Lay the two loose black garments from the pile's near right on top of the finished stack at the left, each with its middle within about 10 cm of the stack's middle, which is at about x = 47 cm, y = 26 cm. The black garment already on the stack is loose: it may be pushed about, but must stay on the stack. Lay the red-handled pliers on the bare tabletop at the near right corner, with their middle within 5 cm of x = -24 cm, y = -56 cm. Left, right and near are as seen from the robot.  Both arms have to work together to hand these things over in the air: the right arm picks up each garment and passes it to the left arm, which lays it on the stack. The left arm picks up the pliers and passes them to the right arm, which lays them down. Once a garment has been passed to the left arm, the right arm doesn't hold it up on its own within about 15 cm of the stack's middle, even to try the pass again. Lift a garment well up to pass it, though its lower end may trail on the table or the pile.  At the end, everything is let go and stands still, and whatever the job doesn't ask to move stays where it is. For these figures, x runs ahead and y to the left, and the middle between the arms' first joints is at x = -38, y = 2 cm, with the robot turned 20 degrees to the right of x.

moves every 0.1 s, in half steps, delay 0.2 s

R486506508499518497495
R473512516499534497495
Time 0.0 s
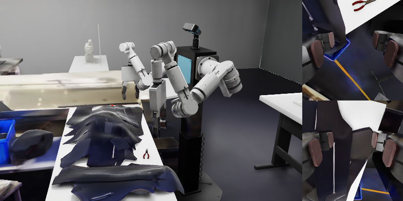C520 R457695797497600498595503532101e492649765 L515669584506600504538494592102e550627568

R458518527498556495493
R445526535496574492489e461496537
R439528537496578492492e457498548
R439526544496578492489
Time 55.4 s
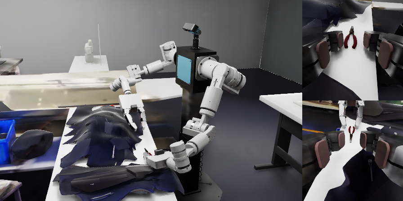C520 R482694643529554421406499465046e470655807 L501716602466536587593501536059e579666576

L496502499
L500504500
L500504500
L501504498
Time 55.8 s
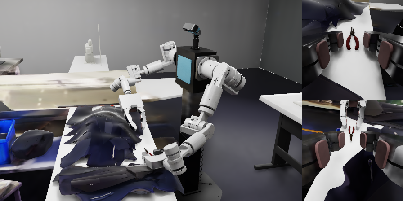C520 R482694643529554421406499465046e470655807 L500716603469535588594501533059e576662572

hold
hold
hold
L500502500500500500495
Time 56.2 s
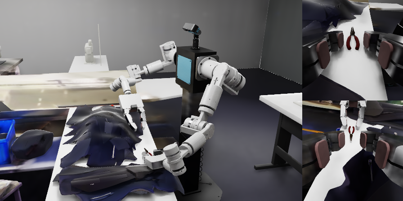C520 R482694643529554421406499465046e470655807 L500716603469535588594502533059e576661572

L500502500500500500495
L500502500501500498492
L501504503501500498489
L499502502499500497496
hold
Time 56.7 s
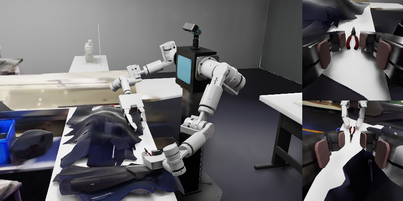C520 R482694643529554421406499465046e470655807 L499716602468535588594503533042e576661572

L502504501
L501502503500498500494
hold
L502502501501500498506
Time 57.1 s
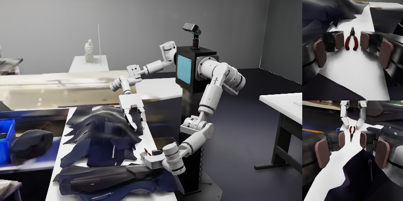C520 R482694643529554421406499465046e470655807 L499716603468535588594502533033e576661572

hold
hold
hold
hold
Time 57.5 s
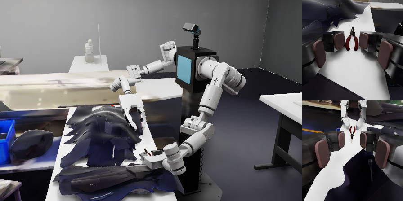C520 R482694643529554421406499465046e470655807 L499717603468535588594502534030e576662573

hold
L501486498
L500470500
L494462511497500501500
L487456519494500500500
L475456538488500498500
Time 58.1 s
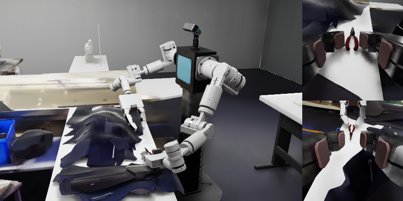C520 R482694643529554421406499465046e470655807 L500714603469537588594500533030e576663575

L465456555484498496500
L465456562484500496500
L465458560486500497500
L476472542490500498500
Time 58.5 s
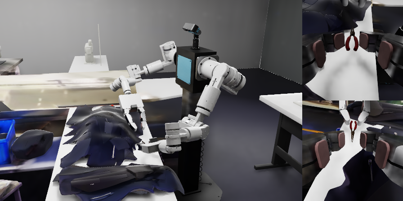C520 R482694643529554421406499465046e470655807 L494704612469545584594500535030e572669585

L484482526494500500500
L491490512
L497496503
hold
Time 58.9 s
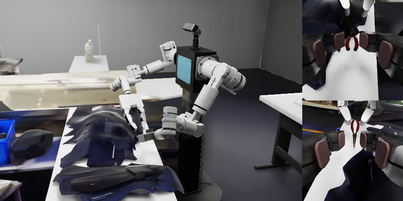C520 R482694643529554421406499465046e470655807 L490699620470551581594500535030e567670593

hold
R504512484
R508522467
R512534451500500500495e536528447
R516542440500500500495e548534434
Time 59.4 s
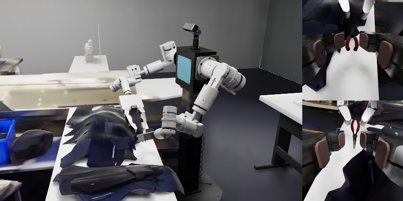C520 R482696641529554421406500465046e471656805 L490698620470551581594500535030e566670593

R518530451
R514518467
R506510485500500500495
R501504496500500500489e527520484
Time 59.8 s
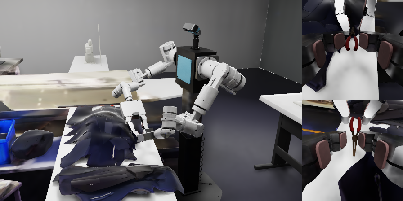C520 R485703631529554421406500465039e478661795 L490698620470551581594500535030e566670593

R501502498500500500489e530524483
R502496494499500497492
hold
hold
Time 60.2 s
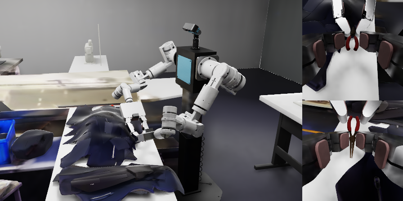C520 R485705629529554421406500465021e481663792 L490698620470551581594500535030e566670593

hold
hold
hold
hold
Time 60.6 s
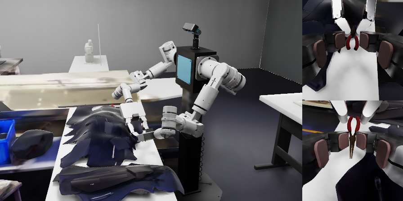C520 R485705629529554421406500465019e482664791 L490698620470551581594500535030e566670593

hold
L500500500500500500525
L500500500500500500525
L500500500500500500505
hold
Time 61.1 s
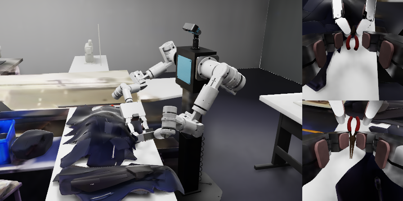C520 R485705629529554421406500465019e482663791 L490698620470551581594500535050e566670593

hold
hold
hold
hold
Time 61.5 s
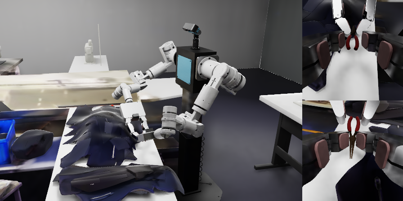C520 R485705629529554421406500465019e482663791 L490698620470551581594500535050e566670593

hold
hold
hold
hold
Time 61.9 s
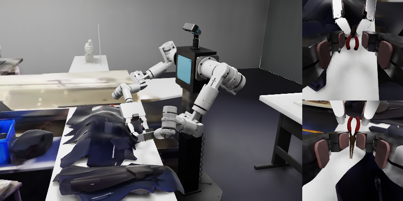C520 R485705629529554421406500465019e482663791 L490698620470551581594500535050e566670593

hold
hold
hold
hold
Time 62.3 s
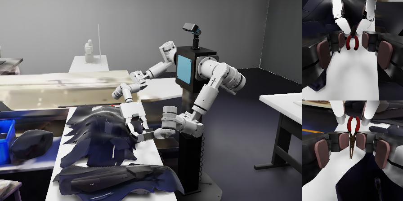C520 R485705629529554421406500465019e482663791 L490698620470551581594500535051e566670593

hold
hold
hold
hold
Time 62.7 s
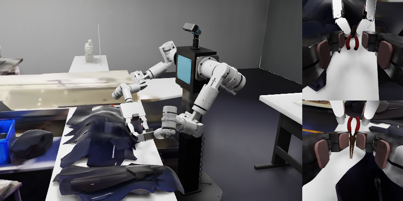C520 R485705629529554421406500465019e482663791 L490698620470551581594500535051e566670593

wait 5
L500498500498500499522
L500496500498500499522
L502482494500500500508
Re515512495 L504468489
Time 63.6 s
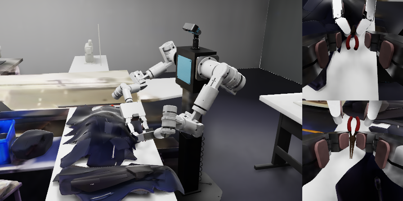C520 R485705629529554421406500465019e482664791 L490698620470551580594500535070e566669593

R493496519e511516510 L507454481
R488490538 L508444473499500502505
R480486565501498503500 L509438465499500502505
R477478585503496503500 L510436461
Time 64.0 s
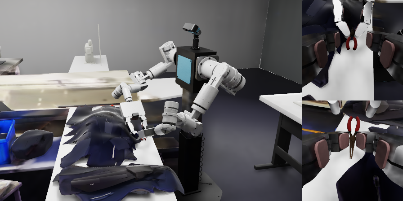C520 R485704632530554421406499465019e482664793 L491691617471551581594500534075e564666590

R478468605507490505500 L508452471
R480464618509488505500e476486549 L504470482
R477458621509488505500e478486547 L502486490
R482454619507486505500 L501496496e509500488
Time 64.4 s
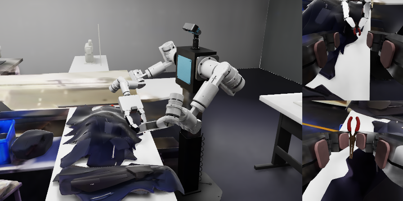C520 R483698652534557425409500459019e477663804 L493679611470551580594501534077e561660585

R480464623509486505500 L500500500e510504491
R479460622509486505500
R480466623510486508500
R478472624509486510500e485480529
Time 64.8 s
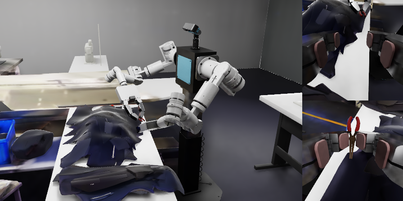C520 R480690678540563433414501449019e471658815 L494678610470551581594501534076e562659583

R477484626509482510500e492486523
R476490623507482509500
R475502625509480510500
R475510627509480510500
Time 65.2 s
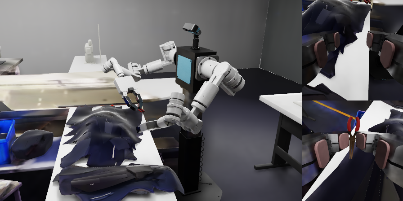C520 R477684705544570444422499437019e467653822 L494678610470551581594501534076e562659583

R475512627509480512500e496488528
R475514625510480512500e498492523
R478514624509480512500
R477516626509478512500
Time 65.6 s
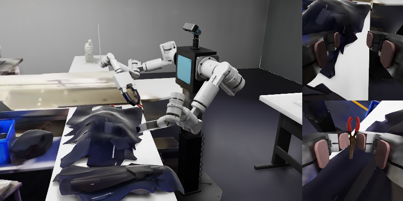C520 R473686733547577456434498425019e465648831 L494678610470551581594501534076e562659583

R476514628511480510500 Le509502493
R476514628511480510500e504492529 Le509502493
R476518628509478512500e507498528
R479516620507478509500
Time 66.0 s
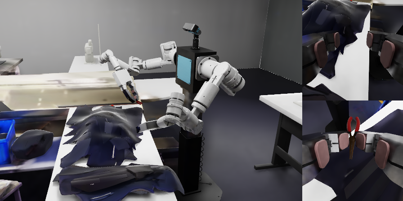C520 R469689760547583470448498414019e464644839 L493678610470551581594501534076e562660582

R477530621508478507500
R474540623504476506500
R471552615504474501500
R473562609503472497500e511504523
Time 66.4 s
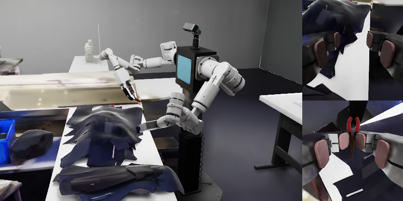C520 R464694786545587482466498406019e466642848 L494678610470551581594501534076e563660582

R478558588501476496500
R485548565501482498500
R490536545501488498500
R495526530501494498500
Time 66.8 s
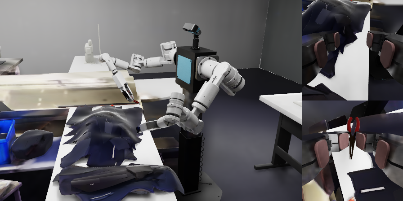C520 R459706807549587493486500401019e468642854 L494678610470551581594501534076e563660582

R497524520501496498500e507516492
R498526516e506520489
R501526509
R501524503
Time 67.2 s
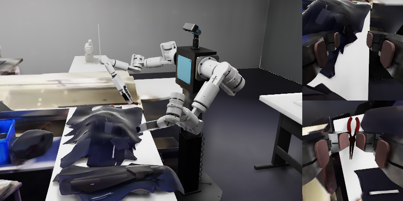C520 R456713813549587495491500400019e469643855 L494678610470551581594501534076e563660582

R504514501
R503502503
hold
hold
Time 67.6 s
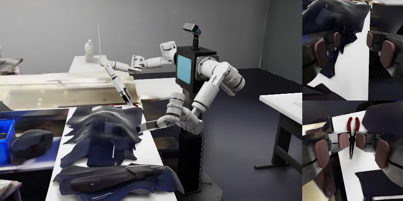C520 R457717813549587495491499400019e470645855 L494678610470551581594501534076e563660582

R502500501500498500512
R502500501500498500512
hold
R502500501500500500505
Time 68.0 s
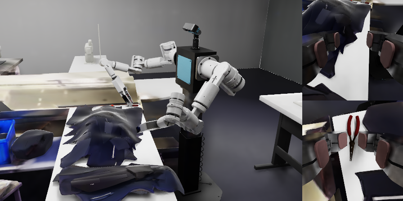C520 R457717814549587495492499400026e470645855 L494678610470551581594501534076e563660582

hold
hold
hold
hold
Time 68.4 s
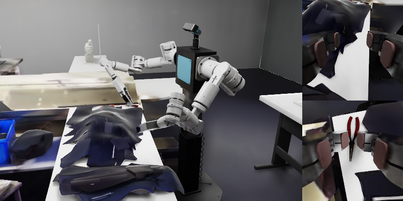C520 R457717814549587495492499400028e470645855 L494678610470551581594501534076e563660582

hold
hold
hold
hold
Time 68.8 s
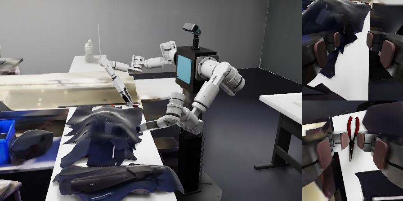C520 R457717814549587495492499400031e470645855 L494678610470551581594501534076e563660582

hold
hold
hold
hold
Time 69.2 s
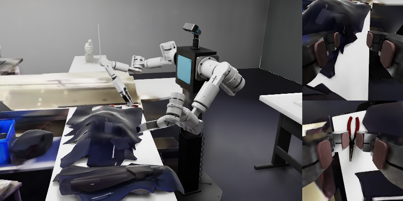C520 R457717814549587495492499400029e470645855 L494678610470551581594501534076e563660582

hold
hold
hold
hold
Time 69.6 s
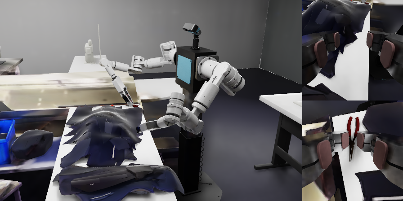C520 R457717814549587495492499400028e470645855 L494678610470551581594501534076e563660582

hold
hold
hold
hold
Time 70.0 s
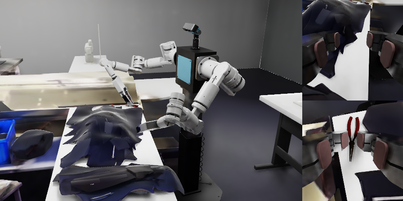C520 R457717814549587495492499400031e470645855 L494678610470551581594501534076e563660582

hold
hold
hold
hold
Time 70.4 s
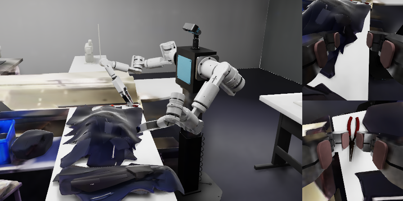C520 R457717814549587495492499400030e470645855 L494678610470551581594501534076e563660582

hold
hold
hold
hold
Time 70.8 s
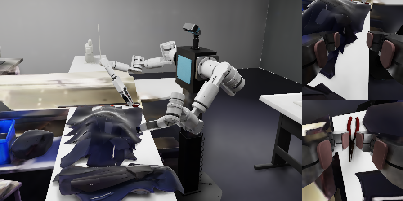C520 R457717814549587495492499400026e470645855 L494678610470551581594501534076e563660582

hold
hold
hold
hold
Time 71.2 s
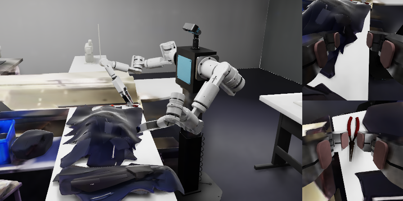C520 R457717814549587495492499400029e470645855 L494678610470551581594501534076e563660582

hold
hold
hold
hold
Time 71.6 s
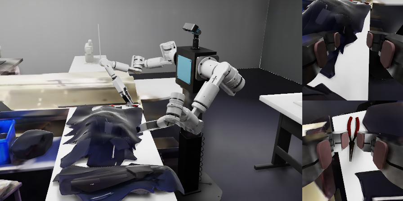C520 R457717814549587495492499400031e470645855 L494678610470551581594501534076e563660582

hold
hold
R500498500500500500516
R500496500500500500518
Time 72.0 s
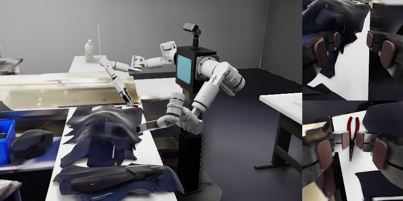C520 R457717814549587495492499400026e470645855 L494678610470551581594501534076e563660582

R498478499500500500508
R500462500500500500507
R503446497502512505505
R507434494504526508507
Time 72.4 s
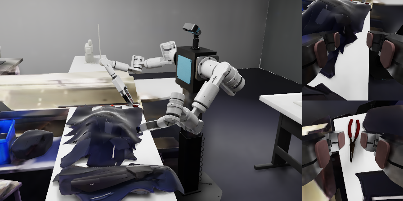C520 R457714814550587496492500400047e470644855 L494678610470551581594501534076e563660582

R509436493502534511500
R512440491501542513500e525516524
R510460495501532509500e520518514
R506472496500518506500
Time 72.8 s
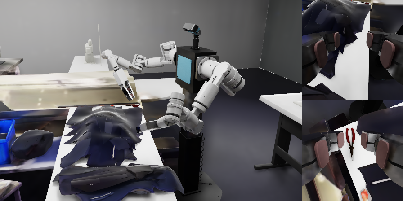C520 R458700812542590488471501404051e471643859 L494678610470551581594501534076e563660582

R504488500501508503500
hold
hold
hold
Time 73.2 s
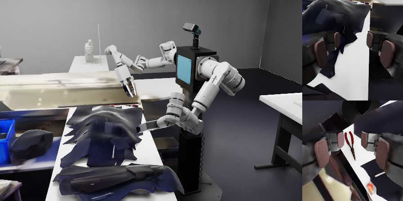C520 R460696812537592484458500409051e474645861 L494678610470551581594501534076e563660582

hold
hold
hold
hold
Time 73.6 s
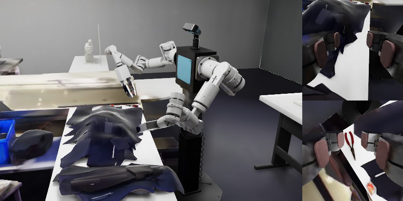C520 R460696812537592484458500409051e474645861 L494678610470551581594501534076e563660582

hold
hold
hold
hold
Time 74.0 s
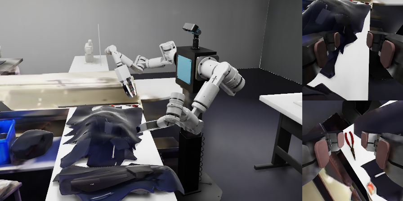C520 R460696812537592484458500409051e474645861 L494678610470551581594501534076e563660582

hold
hold
hold
hold
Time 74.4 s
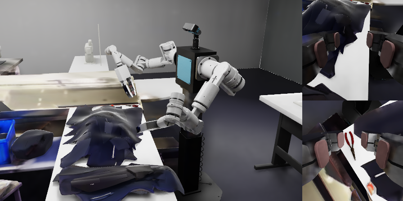C520 R460696812537592484458500409051e474645861 L494678610470551581594501534076e563660582

done
